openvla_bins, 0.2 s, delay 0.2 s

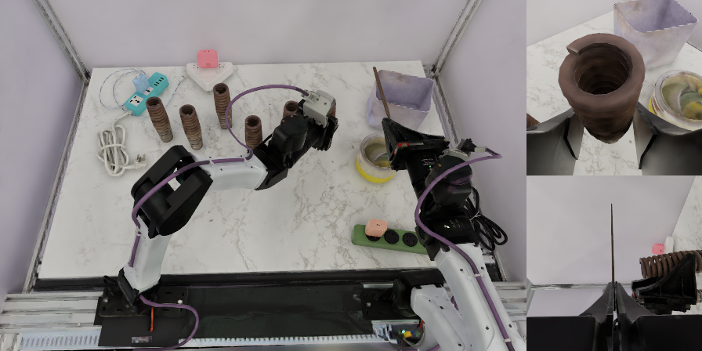R 264 -106 790, -8 -86 50, 1 50 87, 3. L 158 -137 960, 62 -63 48, 79 53 -32, 47. Camera 936, -1 -49 -87

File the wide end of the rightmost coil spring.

128 128 128 128 128 128 0 102 141 120 126 124 132 8
